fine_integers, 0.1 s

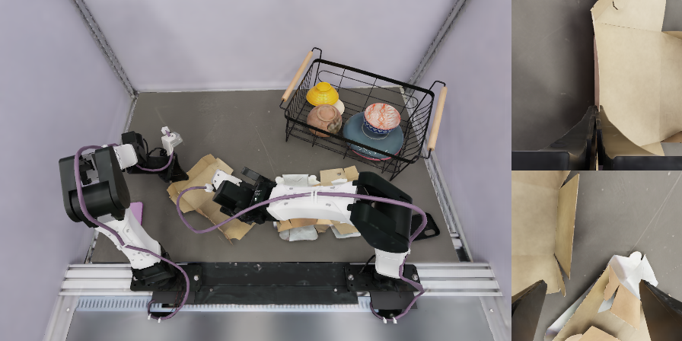R 230 51 80, 64 17 -75, 71 -51 49, 91. L 327 290 34, 33 -70 -63, -63 -67 41, 2. Camera -109 19 850, 48 3 -87, 0 -100 -4
22967,5113,7999,23629,14330,10014,9131,32678,28996,3434,22797,-6724,7532,177

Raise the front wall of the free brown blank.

21567,5326,5858,25341,14192,10543,9164,32673,28974,3429,22786,-6719,7538,0
